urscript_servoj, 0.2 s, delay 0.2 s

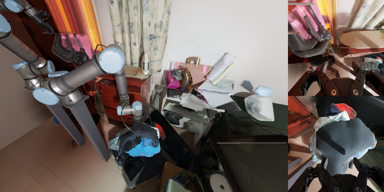R joints -146 -156 -112 -3 90 -39, 165 -756 -320, -1 0 -100, -30 -95 0, 88. L joints -47 -55 -111 -86 72 40, 374 324 411, 45 -3 -89, 0 -100 4, 87. Camera -313 -1048 492, 72 34 -60, 42 -91 -1
servoj([-2.5484, -2.7289, -1.9534, -0.0601, 1.5639, -0.6748]) # right
rq_move(0) # right
servoj([-0.8141, -0.9549, -1.9300, -1.5064, 1.2553, 0.6907]) # left
rq_move(1) # left

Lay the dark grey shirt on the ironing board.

servoj([-2.5486, -2.7396, -1.9480, -0.0556, 1.5644, -0.6750]) # right
